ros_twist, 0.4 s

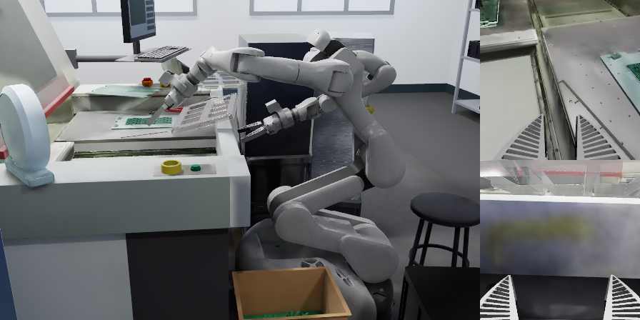R 291 -259 -34, 94 1 -35, 2 -100 3, 119. L 668 -121 81, 68 -17 -71, -25 -97 0, 39. Camera 501 1786 599, -9 -93 -34, -100 10 0

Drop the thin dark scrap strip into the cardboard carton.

right_twist: {linear: {x: 0.000, y: 0.000, z: 0.000}, angular: {x: 0.00, y: 0.00, z: 0.00}}
right_gripper: {position: 0.119}
left_twist: {linear: {x: 0.036, y: -0.070, z: -0.038}, angular: {x: 0.00, y: 0.02, z: 0.38}}
left_gripper: {position: 0.040}
